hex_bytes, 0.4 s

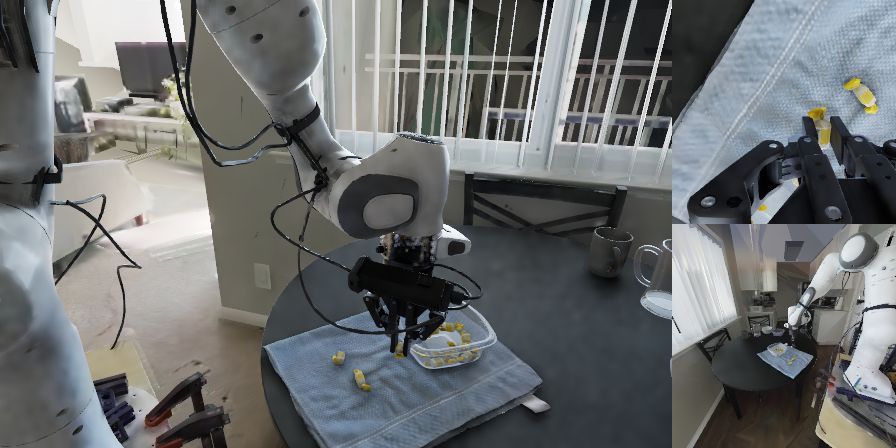R 105 488 589, -1 100 -3, -90 0 43, 14. Camera 602, 0 42 91, 100 0 0

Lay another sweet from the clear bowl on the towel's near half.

9B785C9E77FD7F3941FFF
